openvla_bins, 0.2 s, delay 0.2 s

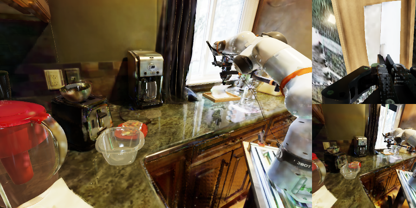R 557 -169 1235, 0 93 37, -18 -37 91, 8. Camera 416, 3 -92 -38

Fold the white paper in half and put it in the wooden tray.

131 144 126 128 128 128 0
